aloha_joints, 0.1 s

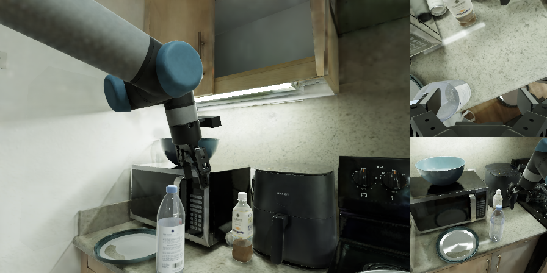R joints -204 -104 119 -123 -86 12, 470 -40 282, 31 -6 -95, -55 -82 -13, 85. Camera -25 -314 368, 89 45 5, 45 -89 1
[-3.554, -1.822, 2.072, -2.140, -1.500, 0.212, 1.00]

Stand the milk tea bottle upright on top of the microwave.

[-3.561, -1.729, 2.106, -2.391, -1.467, 0.164, 1.00]
